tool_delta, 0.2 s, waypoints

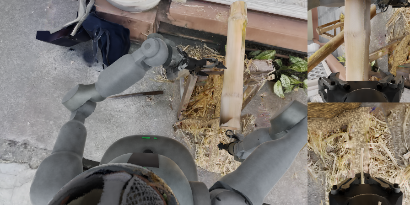R 408 1186 20, -9 99 10, 98 11 -14, 6. L 261 710 312, 88 47 -4, -46 88 6, 97. Camera 1239, 0 97 25, 100 0 0

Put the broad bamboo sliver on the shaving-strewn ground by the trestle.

R500500500500500500494 L498499506499500501500
